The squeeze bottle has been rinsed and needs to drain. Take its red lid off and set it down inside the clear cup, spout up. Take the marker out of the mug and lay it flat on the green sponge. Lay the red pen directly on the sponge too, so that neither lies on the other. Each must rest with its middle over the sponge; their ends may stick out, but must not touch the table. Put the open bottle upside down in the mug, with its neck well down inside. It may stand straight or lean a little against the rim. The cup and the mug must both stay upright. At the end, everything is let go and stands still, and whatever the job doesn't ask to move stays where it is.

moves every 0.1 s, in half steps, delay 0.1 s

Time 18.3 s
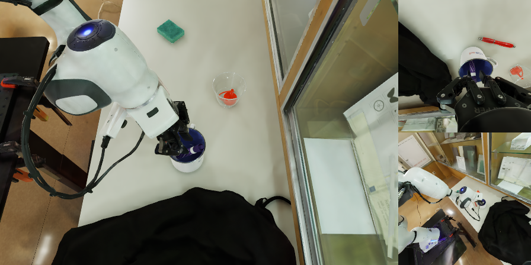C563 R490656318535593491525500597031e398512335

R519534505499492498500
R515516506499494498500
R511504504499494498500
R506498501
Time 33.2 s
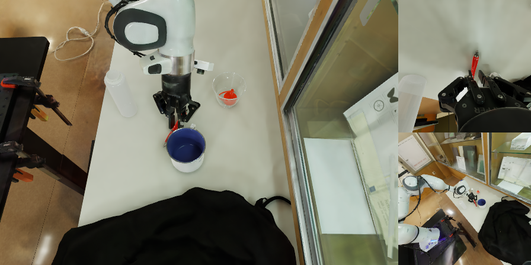C563 R481673342494588454588483456025e394540391

R496496501500500500474
R494496499500500500478
R494496499500500500488
R494498499500500500490
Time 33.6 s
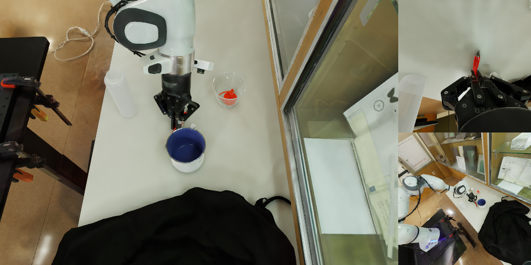C563 R481672342494588454588483456010e394540391

R496498501500500500490
R497498500500500500490
hold
hold
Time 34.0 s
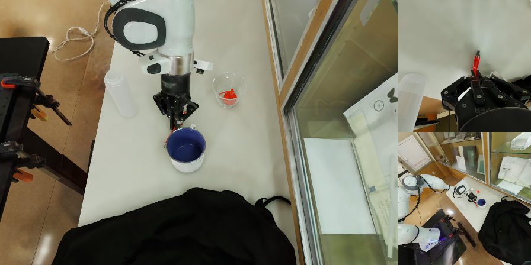C563 R480672342494589454588483455010e394539391

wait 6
R502490499
R502478499
R499446521503490503490
R495416542505482506490
R490408580515448516490
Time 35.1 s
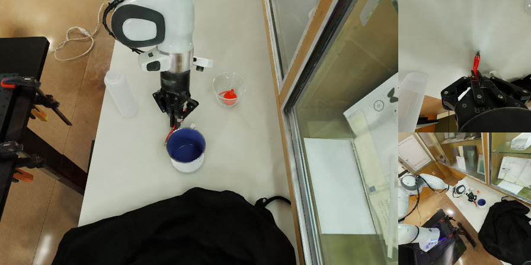C563 R481669344495589455589483457010e393537391

R481414610523420525490
R474432627528398529490
R472448631530384527490
R473460629529376523490
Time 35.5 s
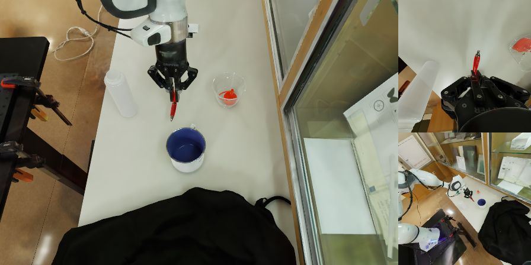C563 R480658364502594466600498500010e387523388

R477466624528374519490
R481470620523372512490
R485472618521370506490
R485476618516370500490
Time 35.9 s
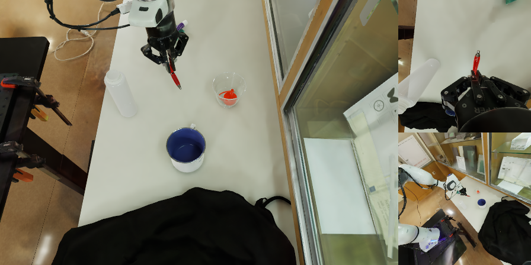C563 R476654386512598485579500561010e385512381

R485480618515370496490
R486484617510370490490
R488488615507370484490
R490494616504372476490
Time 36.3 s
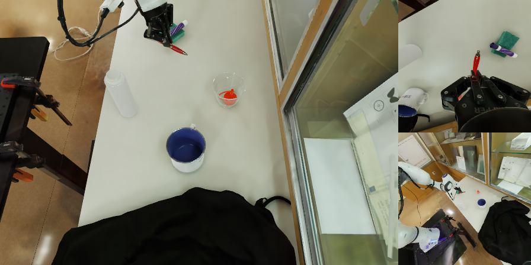C563 R474651405519598501531493595010e385508375

R490500616503374472490
R493508619499376467490
R498518622498380463490
R504542620498402466490
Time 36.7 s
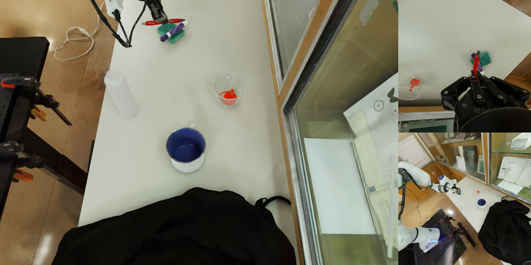C563 R470647428528594522458492590010e389509370

R507564617497426471490
R517592581498456481490
R523610551498476488490
R528610521498488494490
